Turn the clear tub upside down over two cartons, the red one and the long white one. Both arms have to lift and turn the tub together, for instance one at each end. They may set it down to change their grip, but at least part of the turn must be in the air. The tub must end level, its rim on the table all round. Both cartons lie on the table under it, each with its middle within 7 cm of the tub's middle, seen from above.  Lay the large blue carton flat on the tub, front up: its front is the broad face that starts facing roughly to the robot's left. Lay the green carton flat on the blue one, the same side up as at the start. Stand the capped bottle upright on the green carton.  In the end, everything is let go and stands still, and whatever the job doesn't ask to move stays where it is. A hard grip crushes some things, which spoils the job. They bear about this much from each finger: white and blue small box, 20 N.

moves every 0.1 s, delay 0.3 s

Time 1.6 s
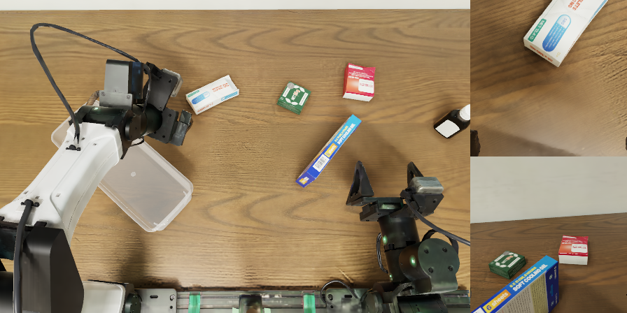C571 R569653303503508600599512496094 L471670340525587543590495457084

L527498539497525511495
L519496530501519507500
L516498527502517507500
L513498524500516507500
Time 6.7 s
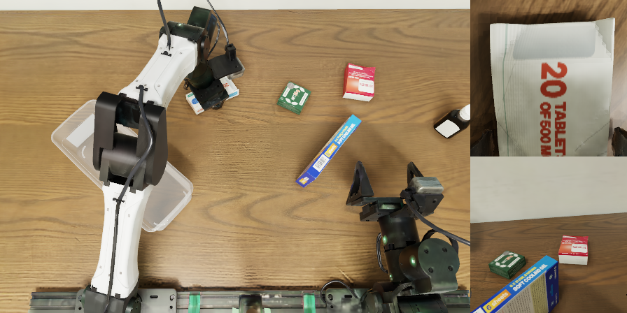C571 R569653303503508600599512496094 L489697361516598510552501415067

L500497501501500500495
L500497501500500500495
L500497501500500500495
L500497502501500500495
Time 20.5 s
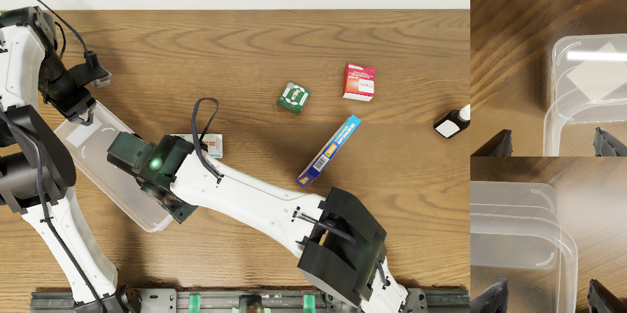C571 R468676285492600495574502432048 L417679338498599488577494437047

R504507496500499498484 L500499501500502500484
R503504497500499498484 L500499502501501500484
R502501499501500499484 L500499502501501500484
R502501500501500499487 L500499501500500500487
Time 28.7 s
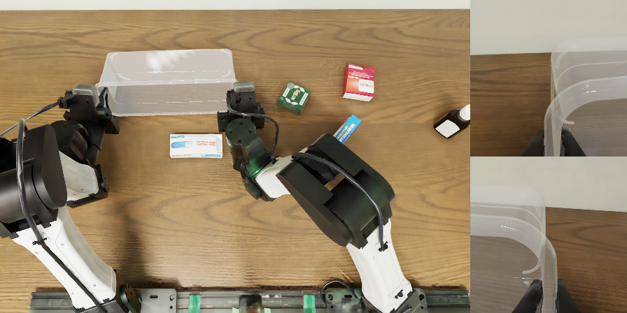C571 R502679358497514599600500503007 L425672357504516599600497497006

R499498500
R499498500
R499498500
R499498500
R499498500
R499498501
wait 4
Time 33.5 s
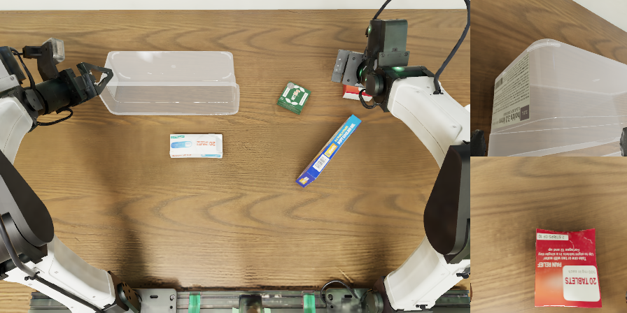C571 R575674365519577561597496475093 L426663360549560563577436501082

R500511503497495500500 L496496519491506485507
R501511503498495500500 L499501515493506487500
R502511503498496499500 L500502511495505488500
R502512502497496499500 L501500508497504490500
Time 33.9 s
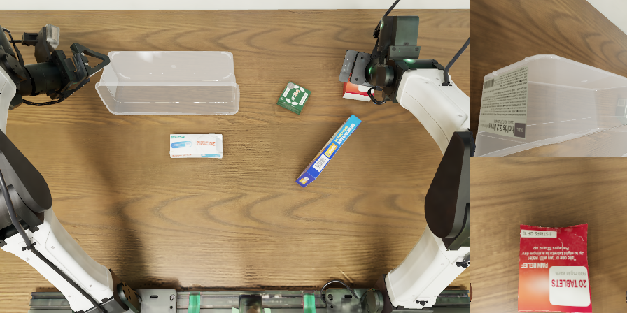C571 R577678365517580557597497475093 L425663365561561551567426508092

R503510502498497499500 L501499506498503491500
R503505501 L502499505498503492500
R502502501 L502501505497503492500
L503502504497503492500
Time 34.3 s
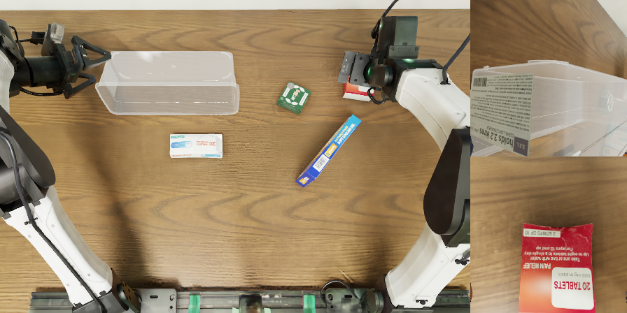C571 R577680366515582556598497478093 L426666367569559542559420514093

L501501504500502494500
L500498505503501496500
L499495504503501497500
L499494503502500498500
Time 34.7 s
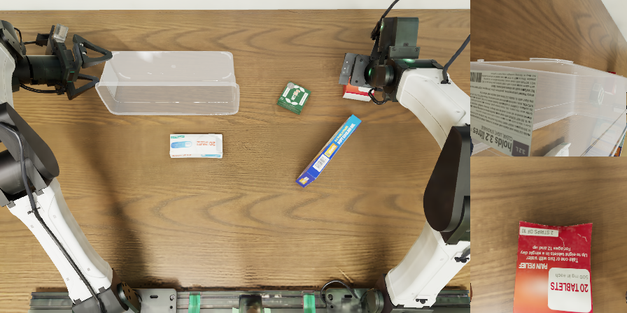C571 R578681366515582556598496479093 L427668367574556537554418517093

L499496503
L500497502
L500497502
L500498502
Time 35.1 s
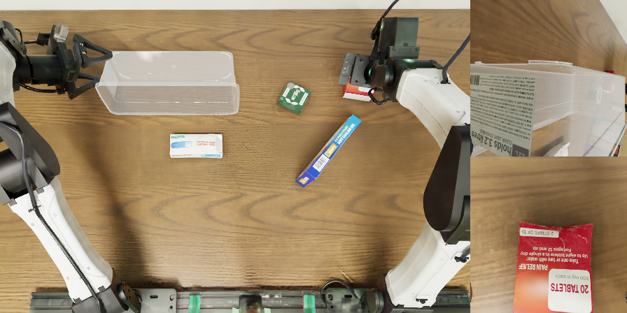C571 R578681366515582556598496479093 L427667367574556537554417516093

L499499501
hold
hold
R500512503
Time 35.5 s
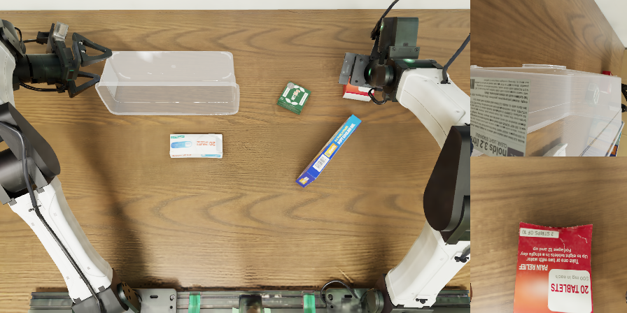C571 R578681366515582556598496479093 L428667368575554538553416515093

R500522505500501500500
R500526502
R500526498497501500500
R500523497
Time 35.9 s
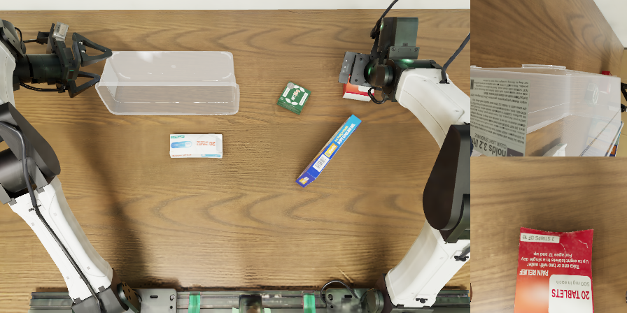C571 R578682368515580558598497479093 L428667368575554538553416515093

R500522497
R500523495497502500500
R500520493497502500500
R500518493497501500500
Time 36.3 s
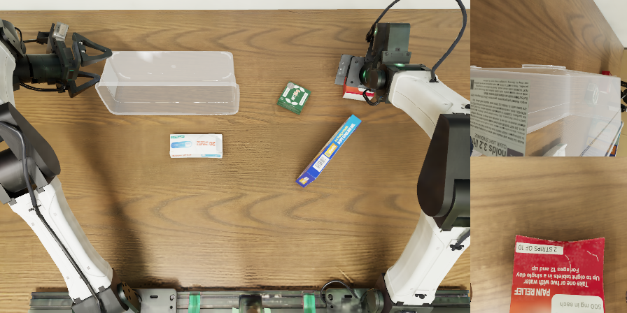C571 R578688370515580558598497479093 L428667368575554538553416515093

R500517492497501500500
R500519492496501500500
R500520491496501500500
R500519491496501500500
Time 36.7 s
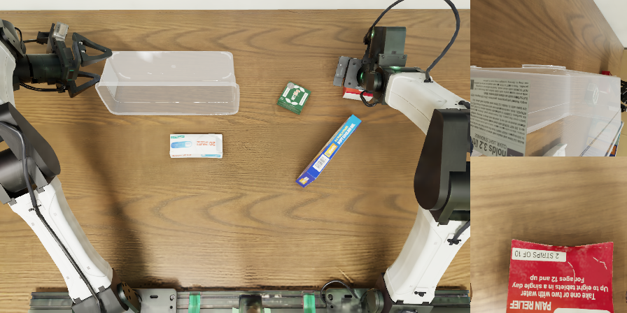C571 R578691372515580559598497479093 L428667368575554538553416515093

R500514491497501500500
R500512491497501500500
R500511490497501500495
R500511490496501500495
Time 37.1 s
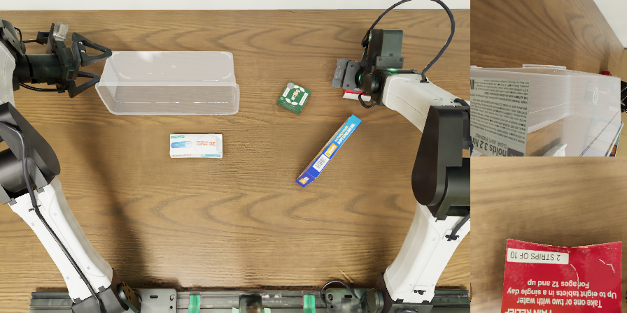C571 R578694372515580558598497479093 L427667368575554538553416515093

R500511489496501500492
R500511490496501500492
R500511490496501500492
R500508493497501500492
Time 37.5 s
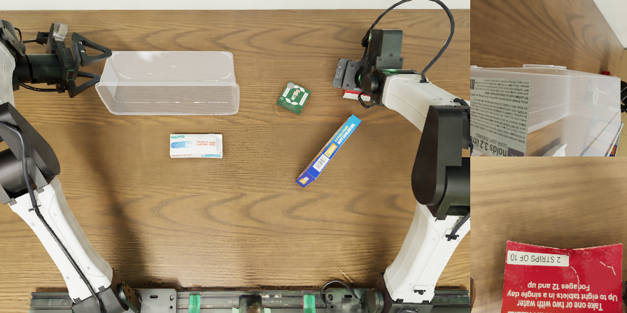C571 R578694372515580558598497479085 L427667368575554538553416515093

R500505495498501500492
R500503497499501500492
R500501498499500500492
R500500499500500500492
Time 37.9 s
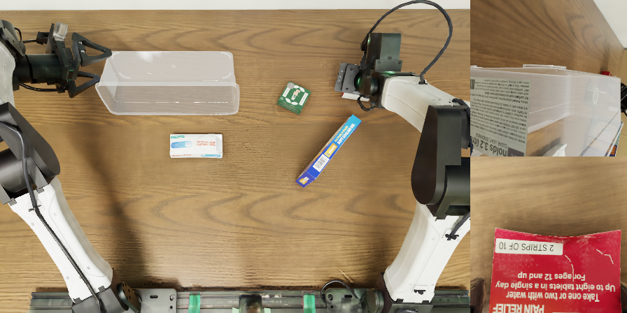C571 R578696370515581556598497478073 L427667368575554538553416515094

R500500500500500500492
R500500499500500500495
R500500499500500500495
R500500499500500500506
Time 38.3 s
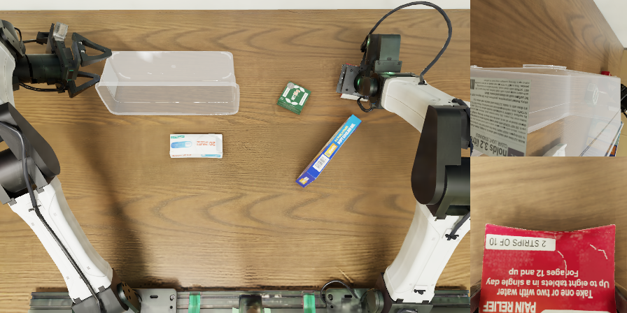C571 R578696370515582556597497478067 L427667368575554538553416515094

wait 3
R495482497501498500500
R490465496502496501500
R471451490505488503500
R454438491511481505500
R444437494514478506500
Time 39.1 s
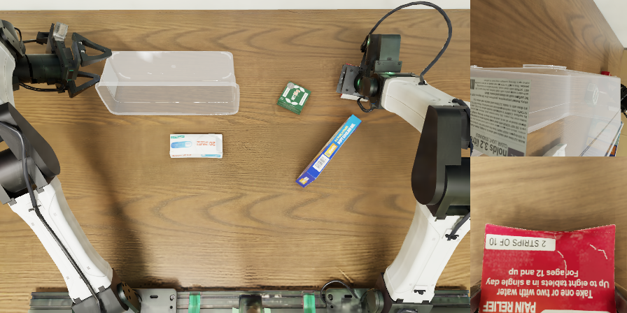C571 R578696367515583553597496478067 L427667368575554538553416515094

R443444495514478506500
R447455495512479506500
R460466496510484505500
R460465496510484505500
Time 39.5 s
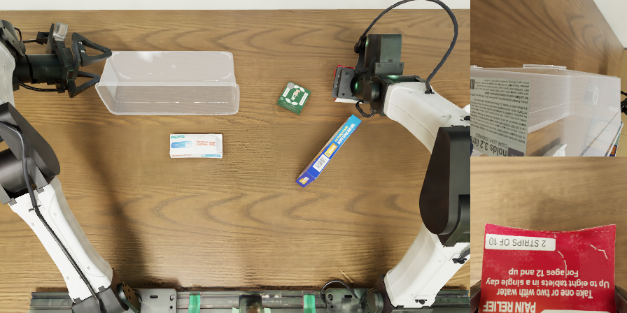C571 R566684362504580559600501492067 L427667368575554538553416515094

R457462495511483505500
R451457493513481506500
R458459496512484506500
R458461494511484506500
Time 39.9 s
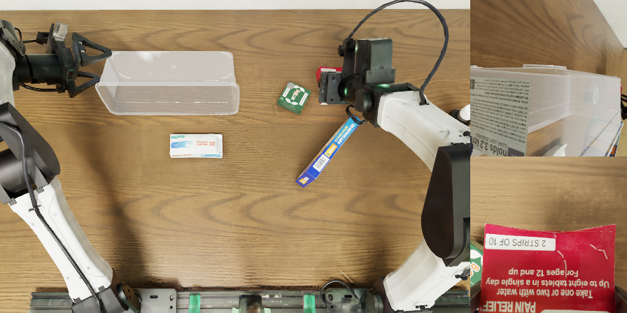C571 R556681358493578562600505505067 L427667368575554538553416515094

R456462493511483506500
R451460490512481506500
R458462493512484505500
R458461492512484506500
